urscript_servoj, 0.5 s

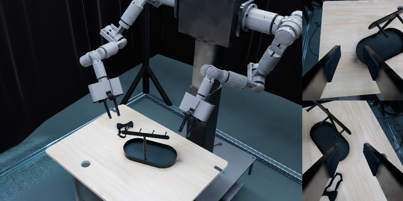R joints -57 71 71 -67 60 77 -65, 531 -198 238, 20 59 -78, 95 -33 0, 37. L joints -73 -111 149 -104 50 85 -40, 377 134 214, 57 -4 -82, -7 -100 0, 38. Torso joints 289. Base. Camera 1443 862 1276, -62 -55 -56, -66 75 0
servoj([-1.0015, 1.2320, 1.2446, -1.1724, 1.0549, 1.3462, -1.1331]) # right
rq_move(153) # right
servoj([-1.2738, -1.9348, 2.5981, -1.8238, 0.8803, 1.4773, -0.6936]) # left
rq_move(151) # left
set_torso([0.289])
set_base([0.000, 0.000, 0.0000])

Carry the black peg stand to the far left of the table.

servoj([-1.0015, 1.2320, 1.2438, -1.1723, 1.0549, 1.3457, -1.1331]) # right
rq_move(156) # right
rq_move(155) # left
set_torso([0.254])
set_base([0.000, 0.000, 0.0001])
